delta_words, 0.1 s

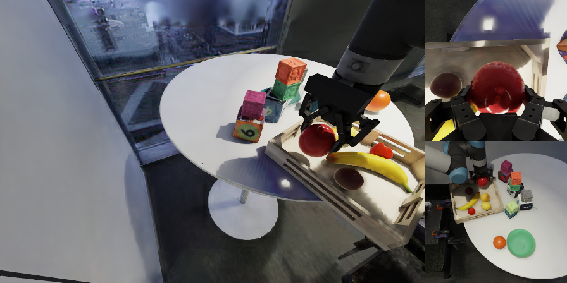R 253 290 283, 0 100 0, -56 0 83, 66. Camera 378, 0 73 68, 100 1 0

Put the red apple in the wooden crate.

R right 4 down 28 away 5 tipaway 0 close 40
